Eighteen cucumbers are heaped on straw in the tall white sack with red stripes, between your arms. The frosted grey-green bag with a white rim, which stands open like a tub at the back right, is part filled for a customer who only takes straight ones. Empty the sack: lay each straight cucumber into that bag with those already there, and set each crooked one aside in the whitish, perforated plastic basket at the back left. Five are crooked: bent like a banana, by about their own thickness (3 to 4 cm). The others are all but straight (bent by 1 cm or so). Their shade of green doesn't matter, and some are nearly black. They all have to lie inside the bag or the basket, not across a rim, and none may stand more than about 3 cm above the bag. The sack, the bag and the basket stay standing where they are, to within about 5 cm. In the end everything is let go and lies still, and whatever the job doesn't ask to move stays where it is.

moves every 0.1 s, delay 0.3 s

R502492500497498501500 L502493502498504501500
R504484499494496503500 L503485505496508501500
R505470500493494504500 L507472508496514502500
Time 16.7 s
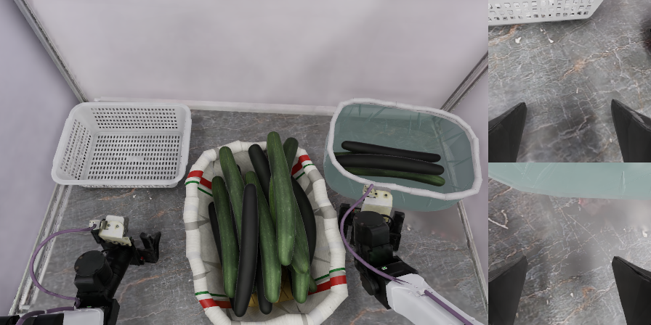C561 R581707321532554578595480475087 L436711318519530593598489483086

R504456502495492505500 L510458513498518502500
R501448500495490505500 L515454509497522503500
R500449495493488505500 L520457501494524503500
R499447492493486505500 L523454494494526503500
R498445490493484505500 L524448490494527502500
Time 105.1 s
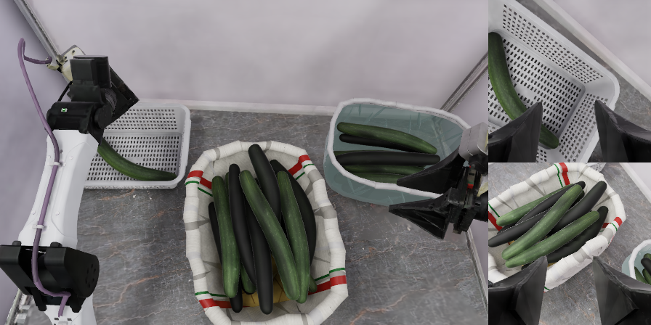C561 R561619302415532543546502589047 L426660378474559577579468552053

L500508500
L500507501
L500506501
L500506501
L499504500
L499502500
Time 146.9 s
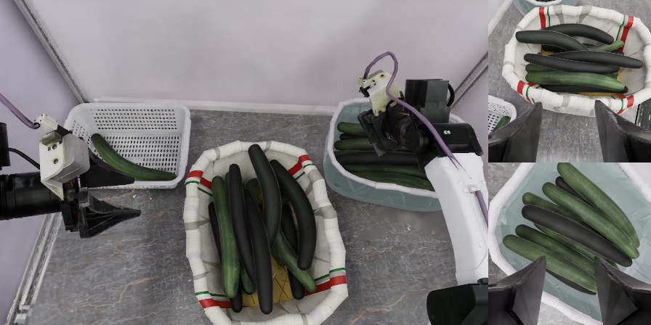C561 R578661356491573568587472541049 L461619302591531529531499405053

R473497460490506516500
R473497460490506515500
R471497459489506516500
R467499453487507517500
R473498459489505514500
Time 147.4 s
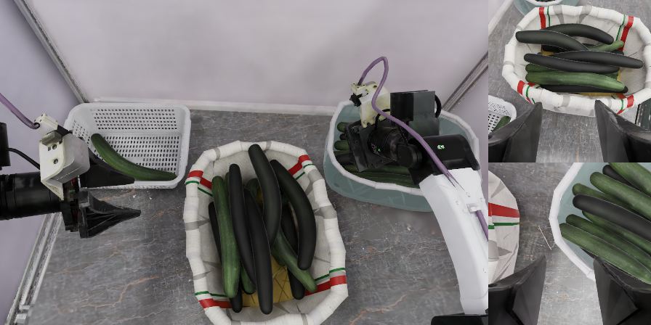C561 R566660345482575563592491537049 L461619302591531529531499405053

R473497459489506514500
R473497458488506514500
R469499454486507516500
R474499460488505513500
R474499459488505513500
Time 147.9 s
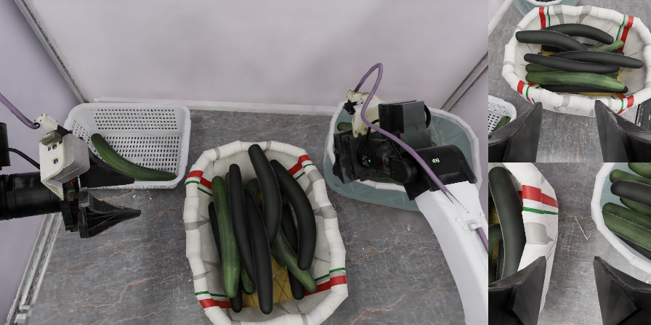C561 R555659335474577558594508532049 L461619302591531529531499405053

R474500458487506513500
R470502453485506515500
R476500461487505512500
R476500461487505512500
R475501461486506512500
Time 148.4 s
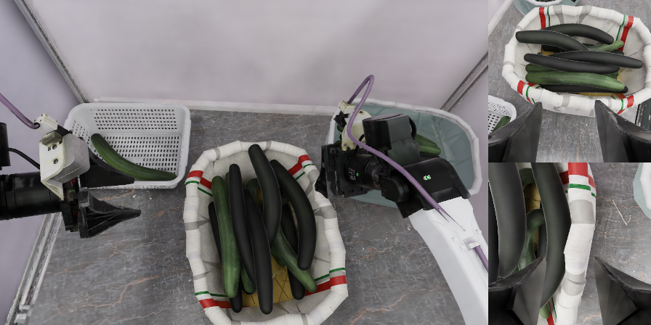C561 R543659324465578551593524527049 L461619302591531529531499405053

R470504455483506514500
R477501463487505511500
R478501465487505511500
R480501468487505511500
R478503468487505511500
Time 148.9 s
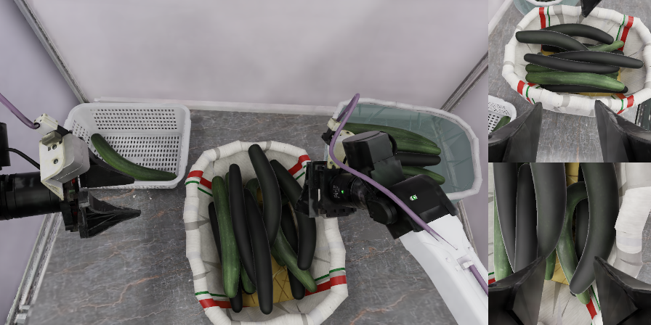C561 R532661311456579542590540518049 L461619302591531529531499405053

R480501471488504510500
R483500476491504509500
R486499480492504507500
R489500482493504506500
R490500484494504506500
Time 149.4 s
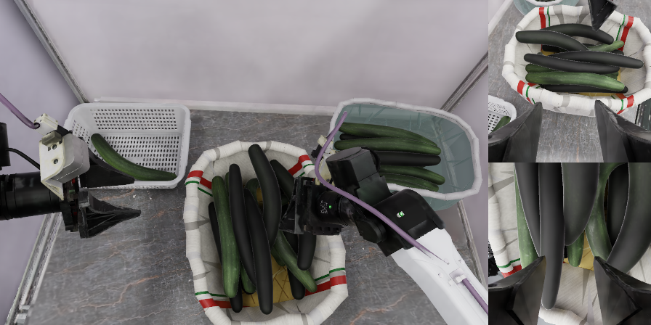C561 R525662304451580535586549510049 L461619302591531529531499405053

R492500486494503505500
R493500486495503505500
R493499487495502505500
R494500486495502504500
R496499488496501503500
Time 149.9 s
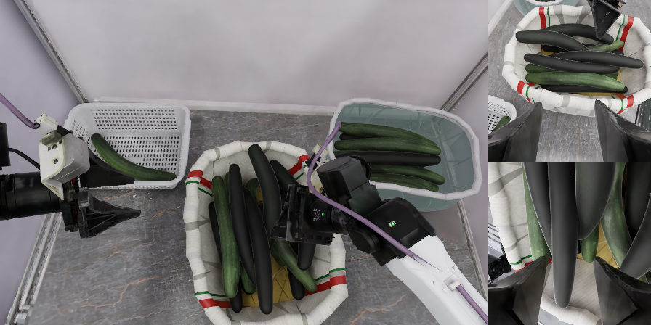C561 R521663301448579533584553505049 L461619302591531529531499405053

R498498490497501503500
R499497491498501503500
R500498492498501502500
R501497492498501502500
R501497492
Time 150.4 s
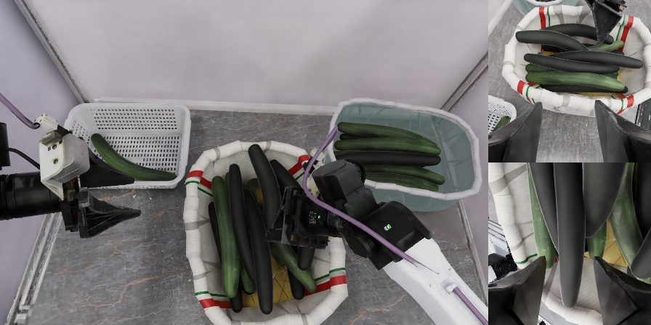C561 R519664299447579532583555502049 L461619302591531529531499405053

R501498493
R501499494
R500501496
R500503498
R500502499
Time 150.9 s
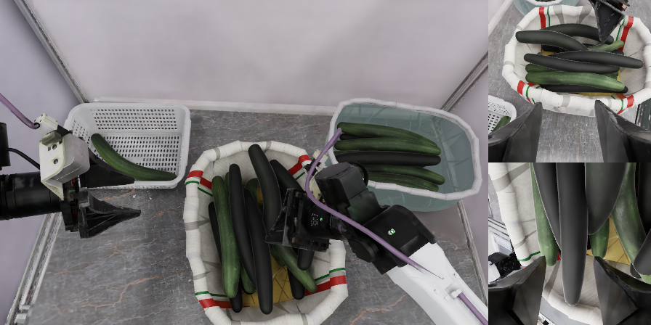C561 R519663298446577532582557501049 L461619302591531529531499405053

R501502500
R501502500
R501502500
R501502500
R501502500
R501502500
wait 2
R496509500498497498500
R491517499497495496500
R486526497494493494500
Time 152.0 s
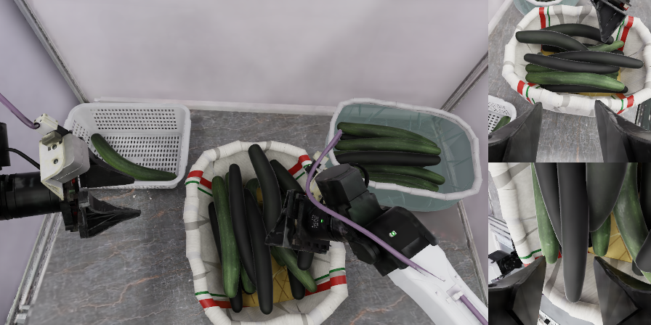C561 R519664297446578531582557501049 L461619302591531529531499405053

R483531495493492493500
R484529495494493494500
R485525495495493495500
R486520496496494496500
R487518497497495496500
R490513499498496497500
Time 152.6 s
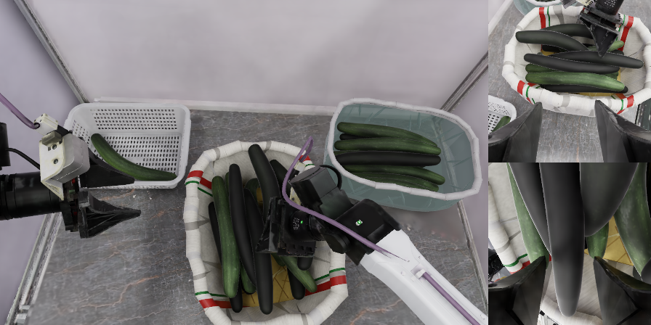C561 R514674295450585519586551501049 L461619302591531529531499405053

R492507501499497499500
R495501503
R495502503
R495502503501498499469
R496502503501498499469
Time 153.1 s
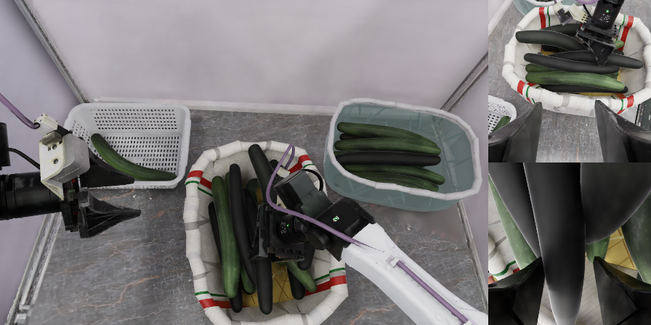C561 R511680294452587513588548501049 L461619302591531529531499405053

R497503502501498499477
R500505503501499498487
R500505503501499498487
R500505503501499498486
R502500503502499499490
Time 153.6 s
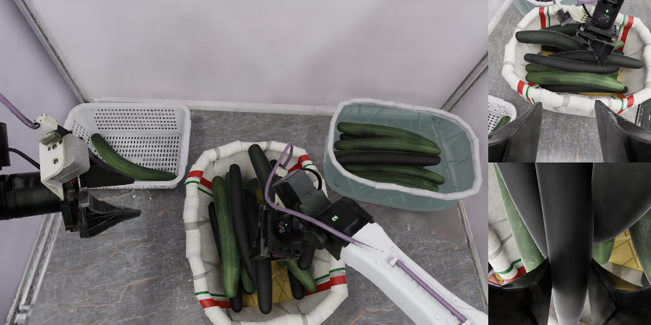C561 R510679294451586512587549502032 L461619302591531529531499405053

R504495504504500500490
R506487505506501502490
R508479506508501504490
R511467508508502504490
R513456510508501504490
R514446511507501504490
R514440513507502504490
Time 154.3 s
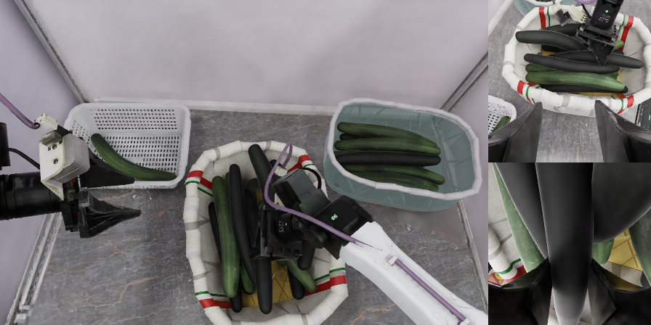C561 R510678294452587512587549503032 L461619302591531529531499405053

R510453510506502505490
R507471504503501504490
R505485500501501503490
R504487501501502503490
R502484504503502505490
